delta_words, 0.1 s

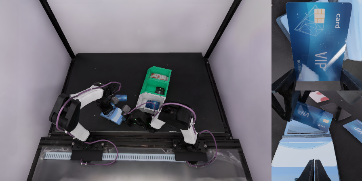R -101 924 372, -78 43 45, 50 0 86, 0. L -220 912 395, -14 99 -5, 64 5 -76, 53. Camera 965, -1 86 51, 100 2 0

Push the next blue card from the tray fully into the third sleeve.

R down 3 away 2 tipaway 0 L right 0 tipaway 0 close 3
